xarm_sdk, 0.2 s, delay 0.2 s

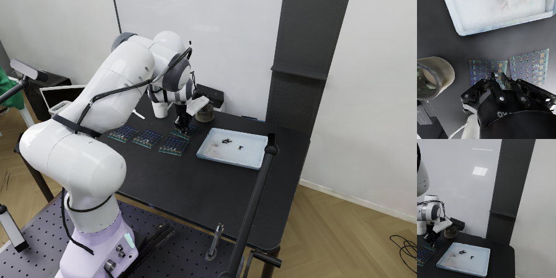R 681 106 28, -1 -1 -100, -99 16 1, 23. Camera -285 -437 862, 71 31 -63, 39 -92 -1
arm.set_servo_cartesian([680.6, 106.2, 27.7, 179.5, -0.7, -99.0])
arm.set_gripper_position(226)

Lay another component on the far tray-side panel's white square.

arm.set_servo_cartesian([680.1, 108.3, 27.1, 179.7, -0.2, -99.3])
arm.set_gripper_position(0)
